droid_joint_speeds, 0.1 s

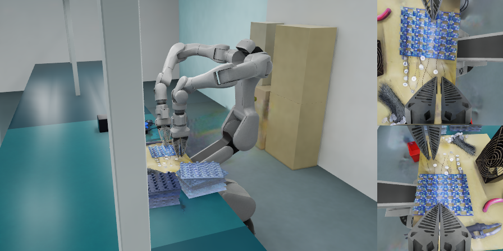R joints 15 -51 -128 -108 56 -28 28, 460 -82 19, 4 42 -91, 100 -9 0, 0. L joints -9 38 110 -113 -45 67 -38, 439 117 35, 0 0 -100, -100 -1 0, 12. Camera 961 1687 809, -32 -88 -34, -94 34 0

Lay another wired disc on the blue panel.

[0.00, 0.00, 0.00, 0.00, 0.00, 0.00, 0.00, 1.00, -0.14, -0.02, 0.17, -0.02, -0.70, 0.00, 0.54, 0.89]
